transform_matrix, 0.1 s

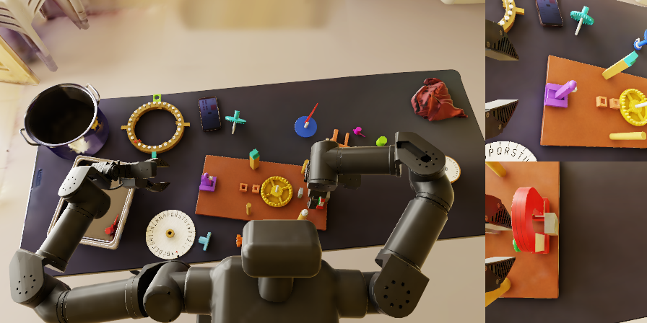R 344 -171 76, -1 -1 -100, -99 13 0, 36. L 396 344 183, 33 -44 -83, -94 -5 -35, 53. Camera -47 52 1351, 39 2 -92, 1 -100 -2
right matrix: -0.126 -0.992 -0.005 0.344 -0.992 0.126 -0.012 -0.171 0.012 0.004 -1.000 0.076; gripper: 0.036
left matrix: -0.114 -0.936 0.333 0.396 -0.897 -0.048 -0.440 0.344 0.428 -0.349 -0.834 0.183; gripper: 0.053

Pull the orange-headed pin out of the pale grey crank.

right matrix: -0.102 -0.995 0.001 0.349 -0.992 0.102 0.071 -0.123 -0.070 0.006 -0.997 0.100; gripper: 0.037
left matrix: 0.036 -0.950 0.311 0.378 -0.869 -0.183 -0.460 0.328 0.494 -0.253 -0.832 0.189; gripper: 0.031
